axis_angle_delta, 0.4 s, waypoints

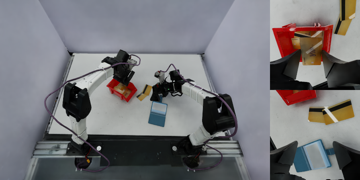R 318 -124 76, 22 72 -66, 73 -57 -38, 94. L 389 82 124, 33 -24 -91, -57 -82 1, 53. Camera -110 8 857, 51 0 -86, 0 -100 0

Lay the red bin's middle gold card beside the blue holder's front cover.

right position: 6.4 1.3 0.4; rotation: -0.25 -0.81 0.54 25.2; gripper: 9.5
left gripper: 4.2
